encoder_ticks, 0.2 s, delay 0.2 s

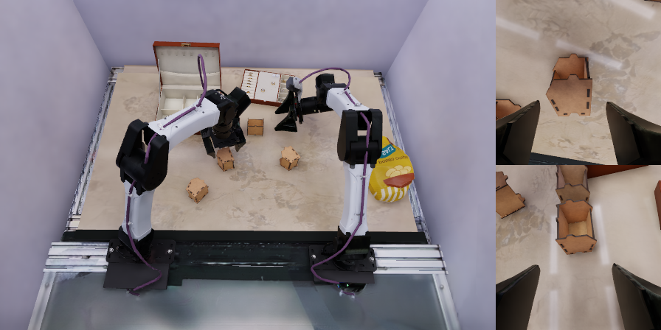R joints 5 137 107 -46 -72 -64, 464 -109 74, -1 96 -29, 98 -5 -18, 79. L joints -38 115 95 -62 -12 -58, 322 70 82, 22 9 -97, 37 -93 0, 73. Camera -193 -7 960, 47 0 -88, 3 -100 2
2106,3603,3264,1529,1230,1318,79,1621,3362,3129,1340,1912,1392,73

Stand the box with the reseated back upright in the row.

2106,3603,3264,1529,1230,1318,80,1628,3375,3107,1372,1908,1394,74
